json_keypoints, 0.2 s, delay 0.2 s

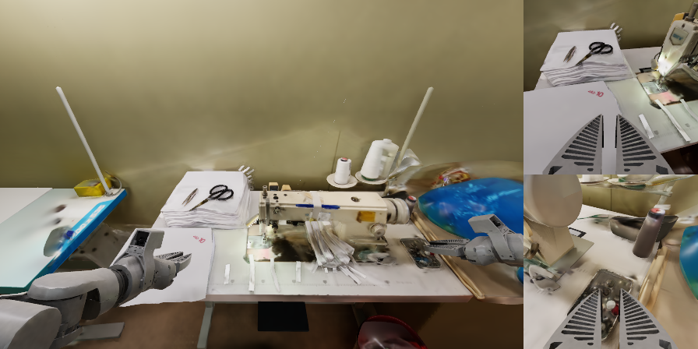R 551 -572 49, 63 33 -70, 47 -88 0, 29. L 451 257 128, 73 -17 -66, -22 -98 1, 21. Base. Camera 52 24 664, 85 1 -53, 0 -100 -1
{"right": {"points": [475.8, -612.4, 133.3, 539.5, -550.4, 48.9, 562.7, -594.0, 49.0]}, "left": {"points": [363.4, 278.0, 207.2, 446.6, 237.4, 128.2, 455.7, 277.5, 127.9]}, "base": [0.0, 0.0, 0.000]}

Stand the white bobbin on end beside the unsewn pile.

{"right": {"points": [475.8, -612.3, 133.3, 539.3, -550.0, 48.9, 562.9, -594.5, 49.0]}, "left": {"points": [360.8, 363.6, 232.5, 438.8, 313.1, 153.6, 453.1, 353.5, 153.5]}, "base": [0.0, 0.2, 0.000]}
